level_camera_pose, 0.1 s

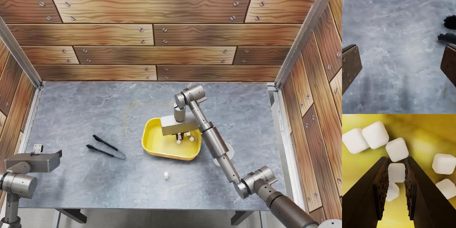R 24 1168 542, 1 100 0, 98 -1 19, 14. L -478 1041 412, 2 81 59, 100 -1 -1, 78. Camera 1188, -1 87 49, 100 1 0
R506792386501600500598499519014 L381760353502581559600499499078

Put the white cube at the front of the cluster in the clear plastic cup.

R506792386501600500598499519008 L380761353502581559600499499078
